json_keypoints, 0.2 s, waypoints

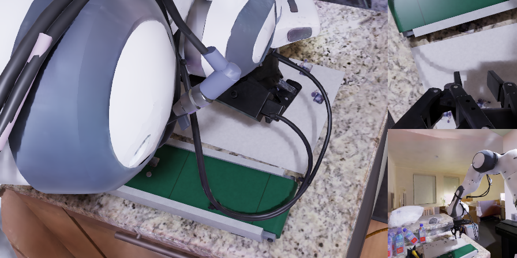R 525 -122 71, -2 0 -100, 52 86 -1, 39. Camera 9 -204 863, 51 19 -84, 10 -98 -16
{"arm": {"points": [527.1, -122.1, 191.2, 509.5, -147.2, 71.5, 540.0, -96.8, 70.9]}}

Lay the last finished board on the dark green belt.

{"arm": {"points": [488.3, -100.1, 173.6, 485.7, -131.5, 54.1, 506.8, -76.4, 53.7]}}
